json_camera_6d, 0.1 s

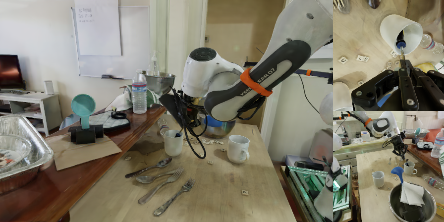R 77 56 781, -6 61 79, -55 -68 48, 7. Camera 458, 3 -95 -32
{"arm": {"position": [0.077, 0.056, 0.781], "rotation": [-0.833, 0.404, -0.378, -0.550, -0.680, 0.484], "gripper": 0.007}}

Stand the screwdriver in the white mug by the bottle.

{"arm": {"position": [0.080, 0.061, 0.783], "rotation": [-0.833, 0.405, -0.376, -0.549, -0.682, 0.483], "gripper": 0.000}}
